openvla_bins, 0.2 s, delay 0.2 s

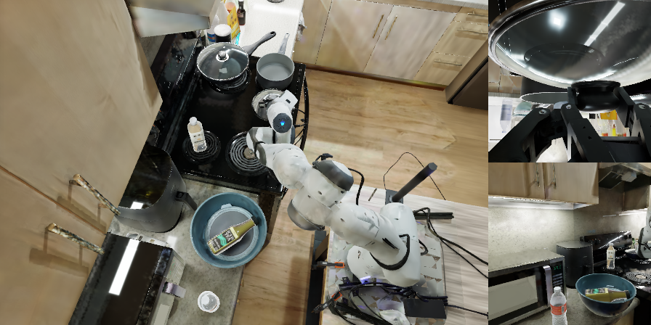R 129 -288 1450, -2 -43 90, -100 6 1, 41. Camera 1290, -1 -45 -89

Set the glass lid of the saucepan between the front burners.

129 137 146 127 128 127 0
